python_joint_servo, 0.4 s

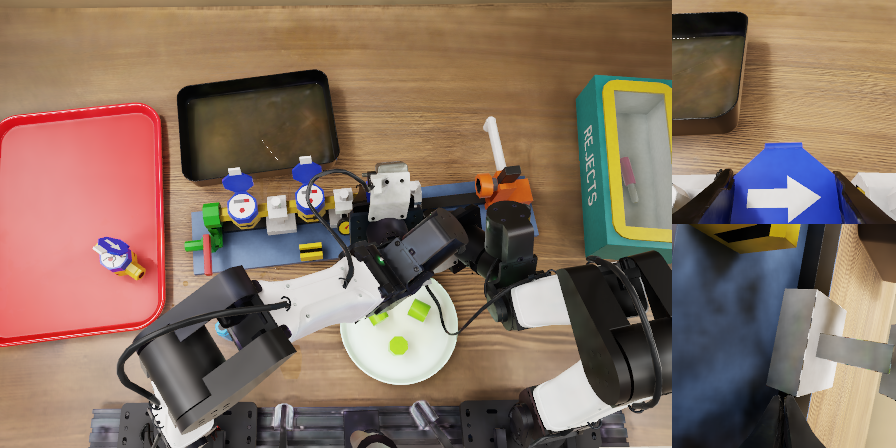R joints 11 100 17 46 -20 -97, 327 -124 25, 67 48 -57, 52 24 82, 2. L joints -57 108 59 -3 -51 -43, 340 -32 104, 86 10 -49, 12 -99 0, 44. Camera 24 35 906, 31 0 -95, -1 -100 0
right.servo_j([0.188, 1.742, 0.302, 0.797, -0.343, -1.698])
right.gripper.move(0.002)
left.servo_j([-0.999, 1.887, 1.033, -0.044, -0.894, -0.749])
left.gripper.move(0.044)

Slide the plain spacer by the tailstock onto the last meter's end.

right.servo_j([0.193, 1.734, 0.292, 0.809, -0.336, -1.692])
right.gripper.move(0.001)
left.servo_j([-0.999, 1.887, 1.033, -0.044, -0.892, -0.741])
left.gripper.move(0.033)
